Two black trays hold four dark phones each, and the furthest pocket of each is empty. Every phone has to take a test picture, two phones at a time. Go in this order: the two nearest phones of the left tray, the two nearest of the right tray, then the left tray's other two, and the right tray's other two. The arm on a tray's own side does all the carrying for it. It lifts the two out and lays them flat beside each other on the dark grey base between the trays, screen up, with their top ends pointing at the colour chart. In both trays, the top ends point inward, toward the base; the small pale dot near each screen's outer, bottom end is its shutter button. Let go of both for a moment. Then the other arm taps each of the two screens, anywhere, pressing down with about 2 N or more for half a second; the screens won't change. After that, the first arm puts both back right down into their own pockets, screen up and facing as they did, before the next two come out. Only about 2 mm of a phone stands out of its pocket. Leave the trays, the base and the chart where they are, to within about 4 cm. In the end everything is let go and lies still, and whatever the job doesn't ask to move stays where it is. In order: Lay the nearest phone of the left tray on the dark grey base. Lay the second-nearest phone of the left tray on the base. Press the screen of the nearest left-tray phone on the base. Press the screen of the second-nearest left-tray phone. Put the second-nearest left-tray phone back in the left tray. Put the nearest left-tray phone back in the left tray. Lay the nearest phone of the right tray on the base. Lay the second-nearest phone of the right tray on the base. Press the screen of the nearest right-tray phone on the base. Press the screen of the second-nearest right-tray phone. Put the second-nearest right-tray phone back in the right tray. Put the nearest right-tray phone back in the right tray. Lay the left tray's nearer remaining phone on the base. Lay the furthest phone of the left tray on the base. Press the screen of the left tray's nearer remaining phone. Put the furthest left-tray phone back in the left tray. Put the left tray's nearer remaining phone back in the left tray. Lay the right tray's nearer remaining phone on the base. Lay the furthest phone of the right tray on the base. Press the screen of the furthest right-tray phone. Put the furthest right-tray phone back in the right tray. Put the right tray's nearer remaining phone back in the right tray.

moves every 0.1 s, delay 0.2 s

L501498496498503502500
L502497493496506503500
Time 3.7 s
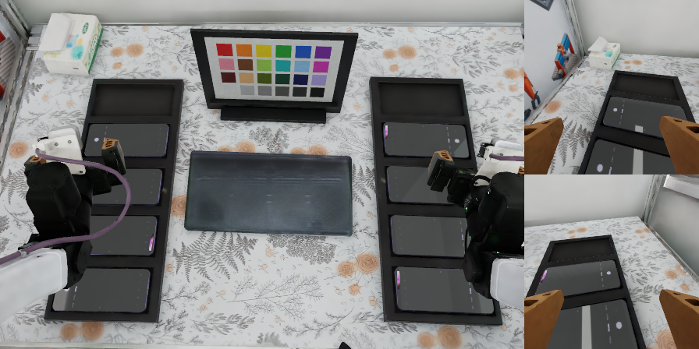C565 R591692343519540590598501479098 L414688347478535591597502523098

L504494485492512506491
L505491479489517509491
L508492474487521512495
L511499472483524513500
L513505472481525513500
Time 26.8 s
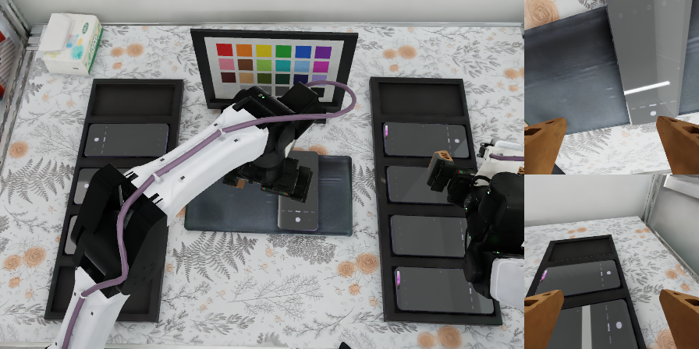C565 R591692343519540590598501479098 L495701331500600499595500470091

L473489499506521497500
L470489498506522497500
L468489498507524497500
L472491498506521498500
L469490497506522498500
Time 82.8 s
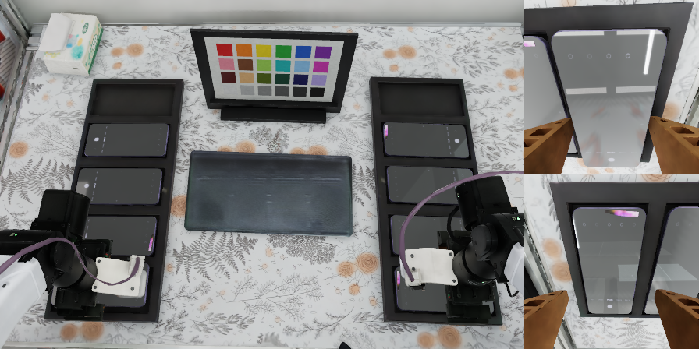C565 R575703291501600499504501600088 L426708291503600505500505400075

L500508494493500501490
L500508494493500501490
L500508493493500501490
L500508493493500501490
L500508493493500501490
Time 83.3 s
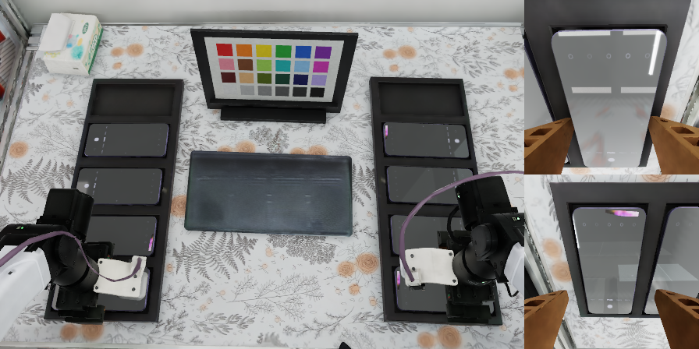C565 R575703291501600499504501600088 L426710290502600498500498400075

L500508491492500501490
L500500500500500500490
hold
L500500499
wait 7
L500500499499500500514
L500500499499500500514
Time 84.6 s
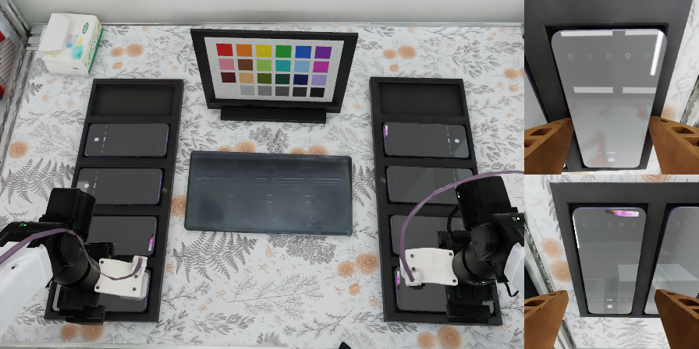C565 R575703291501600499504501600088 L426711289502600497500497400075

L500500500500500500511
L500501503
L500501505
L500501505
L500495507504500500500
L500489509506500500500
L500479510509500500500
L500471510510500500500
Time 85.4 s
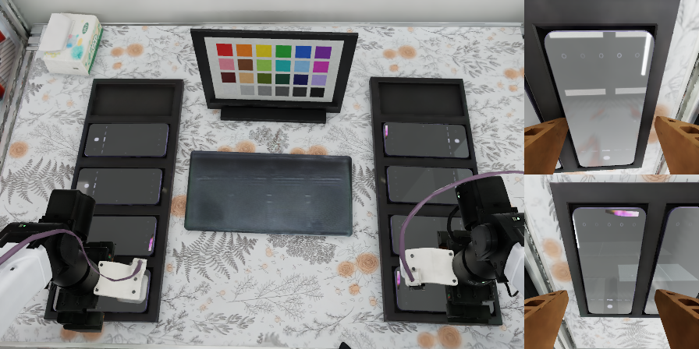C565 R575703291501600499504501600088 L426710289502600497500497400088

L500460502500500500500
L500453491490500500500
L500465485486500500500
L500482478486500500500
L500496475487500500500
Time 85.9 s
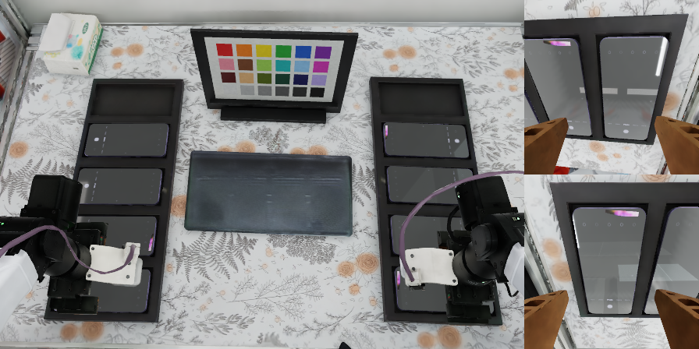C565 R575703291501600499504501600088 L426697296503600508500508400088

L500498480489500500500
L500497485492500500500
L500497487493500500500
L500497490494500501500
L500497493496500500500
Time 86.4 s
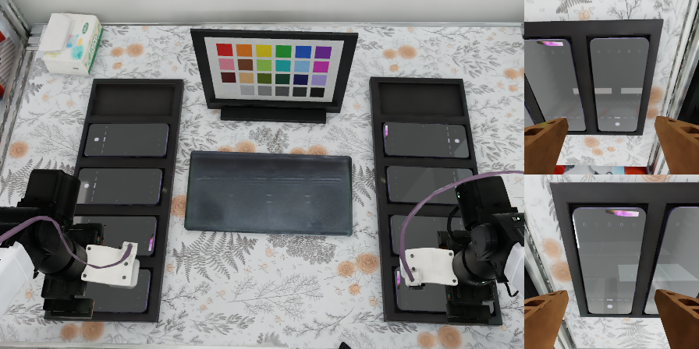C565 R575703291501600499504501600088 L426696291503600500500500400088

L500497496
L500498498
hold
hold
hold
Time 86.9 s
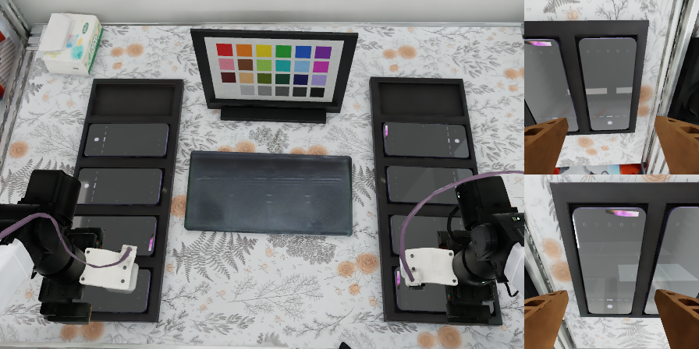C565 R575703291501600499504501600088 L426696289503600496499496400088

hold
R500506500501500500500
R500510501502500500500
R500514501503500501500
R501513500
R500511501
R500510502503500501500
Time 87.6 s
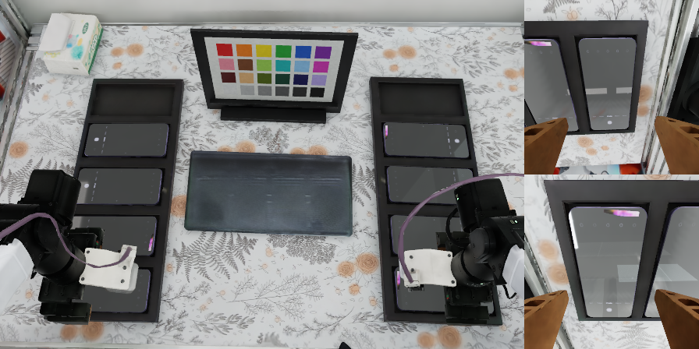C565 R575705290501600500504500600088 L426696289503600496499496400088

R500512501
R500513500502500501500
R500512501
R500509501
R500507500
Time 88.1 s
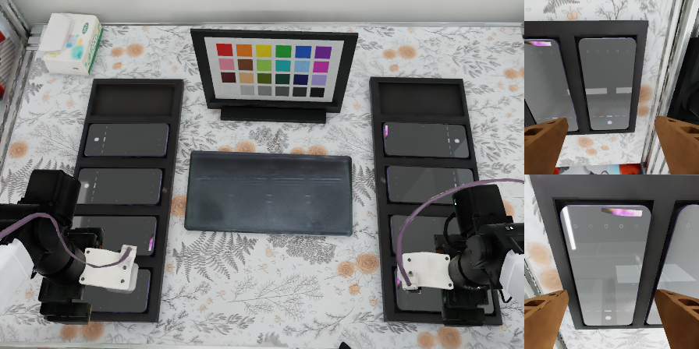C565 R575708291501600503504497600088 L426696289503600496499496400088

R500506499
R500506498
R500505497
R500505497
R500504497
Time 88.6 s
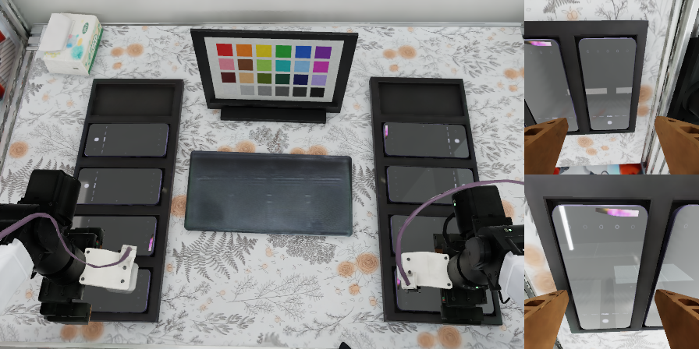C565 R575709292501600504504496600088 L426696289503600496499496400088

R500503499
hold
hold
hold
hold
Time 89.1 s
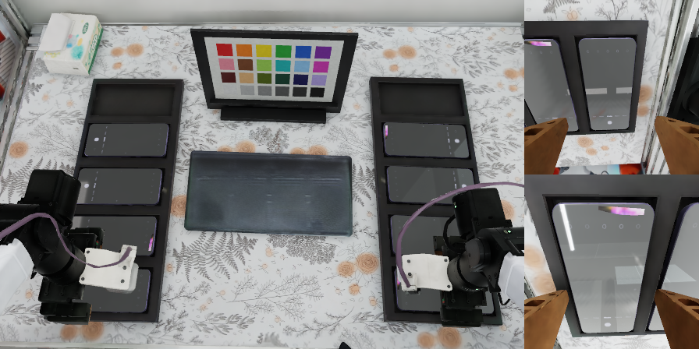C565 R575710291500600503504497600088 L426696289503600496499496400088

hold
R500501499
R501502498499501499500
R501503497498501499500
R501504497497501499500
R501504497497501499500
R501504497497500499500
R501504497497500499500
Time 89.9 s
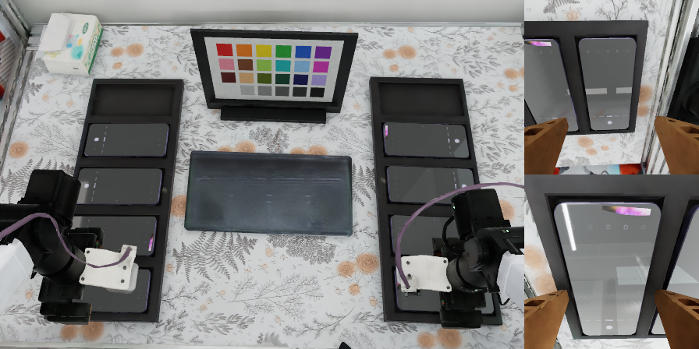C565 R575711290500600500504500600088 L426696289503600496499496400088

R501504497497501499500
R500500500500500500500
hold
R500499499
hold
R500498499
R500497499
R500496498
R500496498
R500496498500500500474
R500496498500500500474
R500496498499500500486
